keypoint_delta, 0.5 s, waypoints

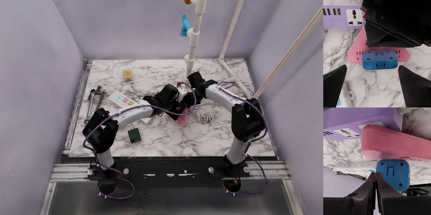R 104 862 509, -34 92 17, 33 29 -90, 0. L 64 843 476, 50 73 47, 69 0 -73, 87. Camera 952, 0 87 50, 100 0 0

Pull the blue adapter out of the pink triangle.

R500500500 L508484493506496506495497507
